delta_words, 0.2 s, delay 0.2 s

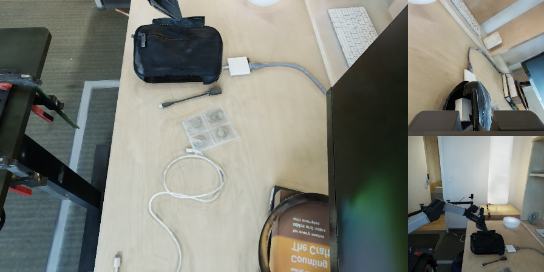R -65 459 582, 86 28 -44, -2 -83 -56, 7. Camera 542, 1 89 46, 100 -1 0

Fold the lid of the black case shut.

R left 2 near 1 tipnear 1 tipright 1 close 7
